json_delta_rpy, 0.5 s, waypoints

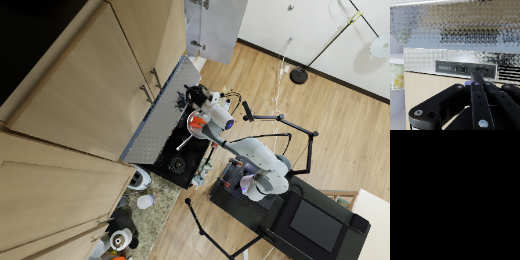R 719 -171 920, 96 -22 -17, 22 98 -1, 0. Camera 377 250 1961, 14 -22 -97, -83 -55 0

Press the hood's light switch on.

{"arm": {"position": {"x": 29.2, "y": 0.7, "z": 8.1}, "rotation": {"roll": 0.7, "pitch": 0.6, "yaw": -0.1}}}
